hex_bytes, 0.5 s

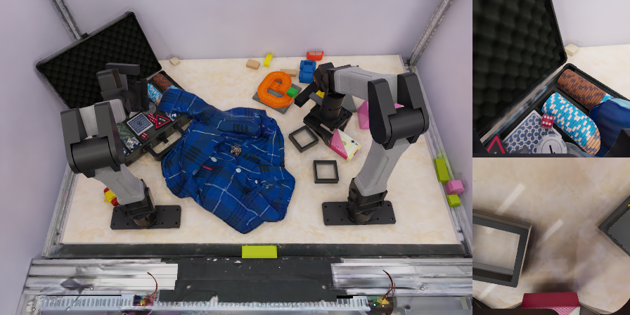R 286 921 575, 2 100 0, 69 -2 72, 63. L -343 883 700, 8 58 81, 99 0 -10, 50. Camera 950, -3 88 48, 100 3 0

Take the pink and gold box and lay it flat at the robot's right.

7FE80281680C8028005A07F57F88157FA800806533
